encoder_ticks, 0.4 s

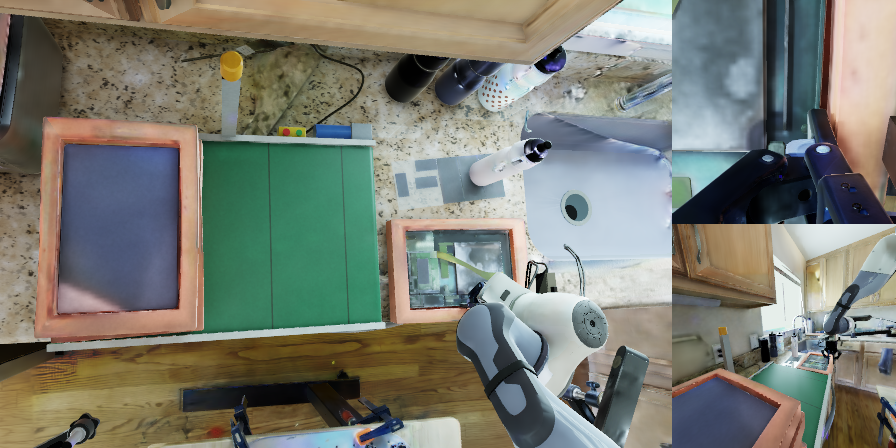R joints -46 9 6 -139 0 148 -130, 374 -314 40, -1 0 -100, -100 1 1, 25. Camera 452 199 934, 13 -25 -96, -4 -97 24
1519,2156,2122,464,2044,3732,571,25

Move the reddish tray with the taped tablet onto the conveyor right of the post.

1517,2068,2124,480,2060,3628,560,0
